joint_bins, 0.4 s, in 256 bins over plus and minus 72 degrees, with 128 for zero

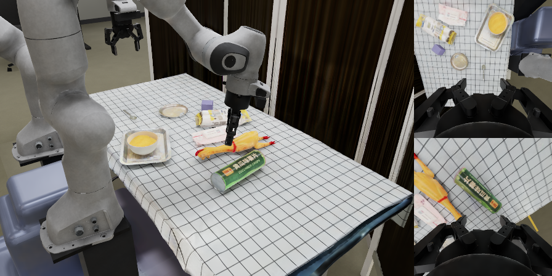R joints 8 -2 -15 -140 1 127 -13, 427 -299 160, -19 4 -98, -63 -78 9, 85. L joints 1 -41 1 -153 -1 113 46, 336 254 312, 2 -3 -100, -100 -2 -2, 85. Camera -143 -1017 700, 48 71 -51, 83 -56 0

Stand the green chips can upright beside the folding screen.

128 146 128 140 130 127 98 255 128 128 128 128 128 128 128 255
